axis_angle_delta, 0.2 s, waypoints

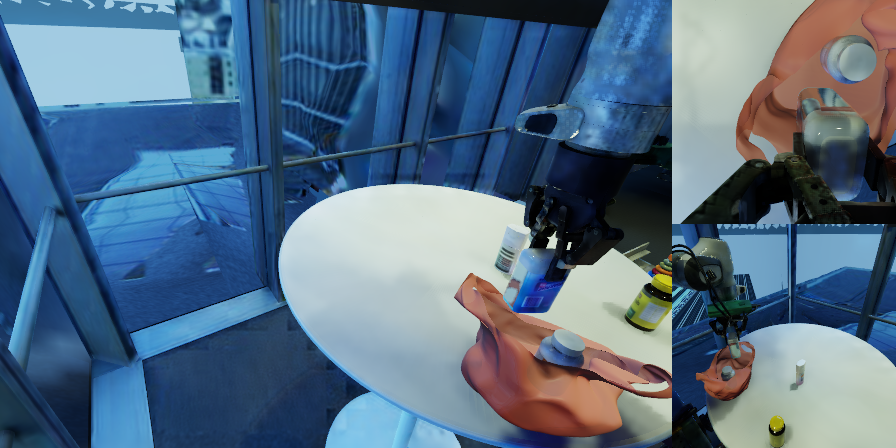R 442 122 203, -1 0 -100, -89 45 1, 41. Camera 286 571 459, 73 -47 -50, -52 -86 6

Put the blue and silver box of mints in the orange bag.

position: 0.2 0.0 -1.9; rotation: -0.04 -0.96 -0.29 0.2; gripper: 0.2
